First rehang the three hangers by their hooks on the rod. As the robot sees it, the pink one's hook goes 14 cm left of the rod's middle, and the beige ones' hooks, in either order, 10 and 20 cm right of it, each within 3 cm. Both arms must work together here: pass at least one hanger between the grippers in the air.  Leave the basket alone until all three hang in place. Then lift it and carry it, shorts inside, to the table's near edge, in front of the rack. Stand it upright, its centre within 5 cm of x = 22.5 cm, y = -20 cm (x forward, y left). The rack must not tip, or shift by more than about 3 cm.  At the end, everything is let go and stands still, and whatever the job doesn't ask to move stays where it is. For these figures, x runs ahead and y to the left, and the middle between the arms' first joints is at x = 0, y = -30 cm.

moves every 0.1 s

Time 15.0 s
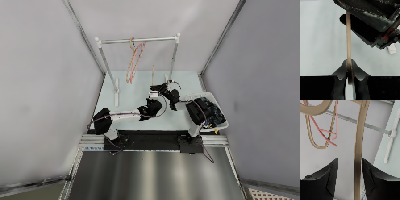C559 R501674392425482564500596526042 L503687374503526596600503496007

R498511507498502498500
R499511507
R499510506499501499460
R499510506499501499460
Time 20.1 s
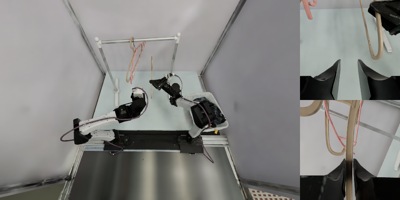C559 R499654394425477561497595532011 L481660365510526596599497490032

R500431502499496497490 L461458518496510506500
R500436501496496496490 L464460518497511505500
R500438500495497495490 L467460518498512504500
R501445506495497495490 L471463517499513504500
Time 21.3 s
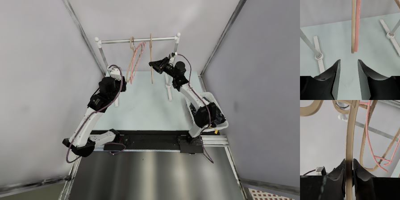C559 R499621402421480558499595531011 L455637377518528594598501481032

R501497502 L508494503501503499500
R501498502 L506494502501503498500
R500500502 L504495502
R499503502 L502495501
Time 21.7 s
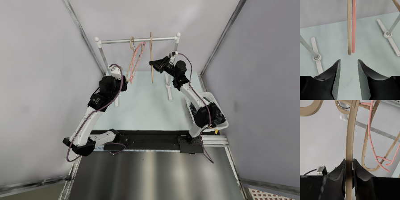C559 R499620402421480558499595531011 L457636377521528594597501478032

R499504503 L501497501
R500502502
hold
R501498499
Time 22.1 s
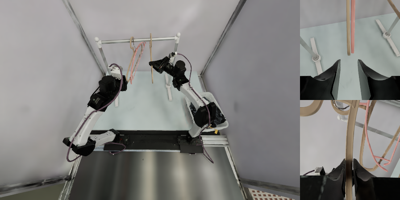C559 R499621403421481558499596529011 L457636377522528594597500477032

R500497499
R500497499
R500498499
R500498499
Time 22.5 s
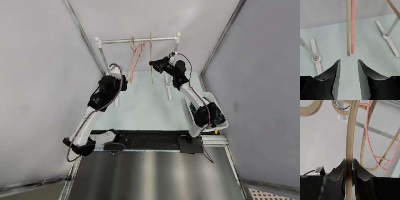C559 R499621403421481558499595530011 L457635378522527594597500477032

hold
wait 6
R502499506 L501503509
R505499513502500501490 L503505517
R506501520 L506508528
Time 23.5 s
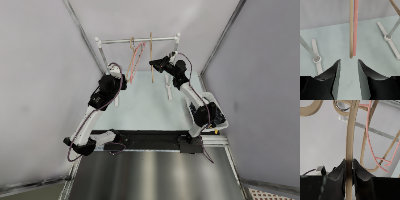C559 R500620404421480558499595531011 L456636380520527594598500479032

R506506525500500501490 L511511534
R503512524 L512510535
R500514520497499501490 L512507533501503500500
R499514517497499501490 L511504526501503500500
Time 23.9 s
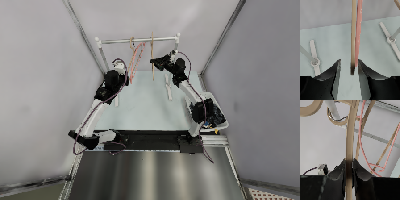C559 R501623411421481559499596530011 L458640390519529594598499481032

R499513516497499501490 L510501521502503500500
R500512513497499500490 L508497513502503500500
R500514510 L505494507503503500500
R501514505497500500490 L503493503503503500500
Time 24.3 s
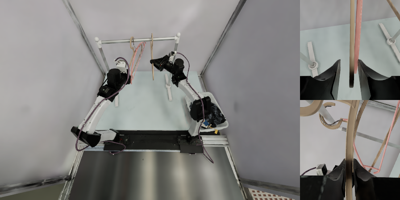C559 R501627415421483559498596526011 L460642395520529594598499480032

R500515502 L503493501502503500500
R500515501 L503494500502502501500
R500515502497500500490 L503495500
R500511501 L503495500
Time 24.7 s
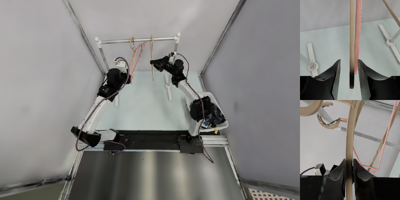C559 R501629415421483559498597526011 L460641395520528594598499479032

R500508501 L501496500
R500509501498500500532 L501496500501501500469
R500509501498500499532 L501496500501501500469
R500509501498500499528 L501497500500501500480
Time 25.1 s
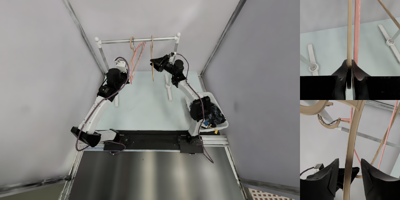C559 R501629415421482559497597526040 L460640395521528594598500478006

R500508501 L501498500500500500495
R500507501 L500499500500500500495
R500504501 L500501499500500500495
R501503501 L499501500
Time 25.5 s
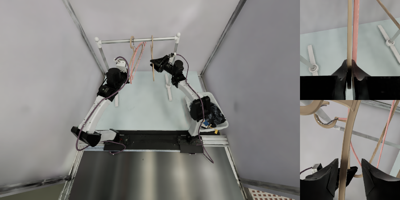C559 R501631415421483559498597525041 L460640395521527594597500478006

R501502501
R501502501
R500502501
R500502501
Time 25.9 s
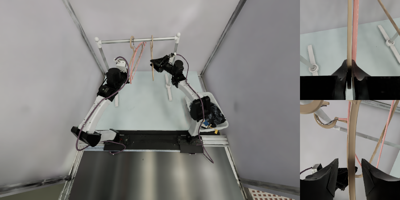C559 R501631415421483559498597525041 L460640395521527594597500478006

hold
hold
hold
hold
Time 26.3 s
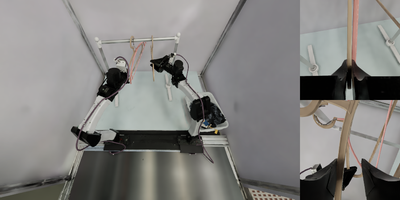C559 R501631416421484559498597524041 L460640395521527594597500478006

hold
hold
hold
hold
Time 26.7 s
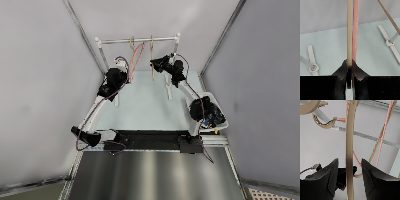C559 R501631416421484559498597524041 L460640395521527594597500478006

hold
hold
hold
hold
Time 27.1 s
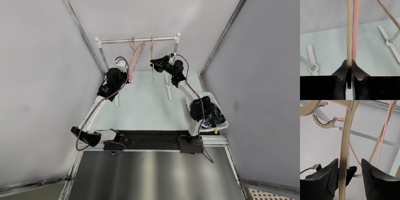C559 R501631415421484559498597524041 L460640395521527594597500478006

hold
hold
hold
hold
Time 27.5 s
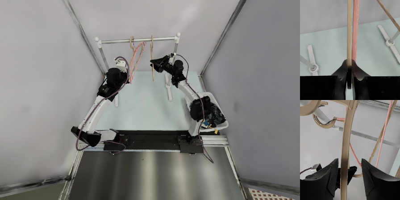C559 R501631415421484559498597524041 L460640395521527594597500478006

hold
hold
hold
hold
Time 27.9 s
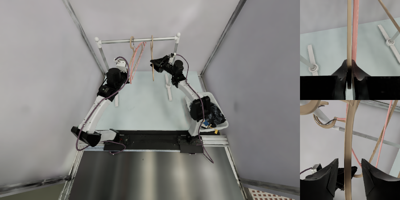C559 R501631416421484559498597524041 L460640395521528594597500478006

hold
hold
hold
hold
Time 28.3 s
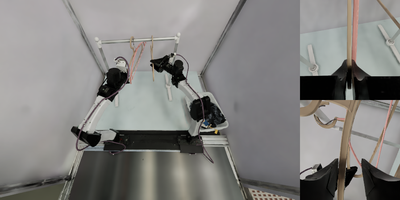C559 R501631415421484559498597524041 L460640395521528594597500478006

hold
hold
hold
hold
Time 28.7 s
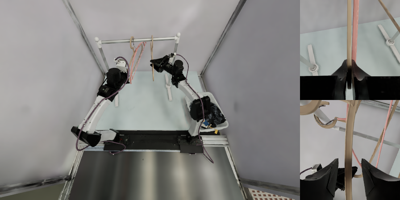C559 R501631416421484559498597524041 L460640395521528594597500478006

hold
hold
hold
hold
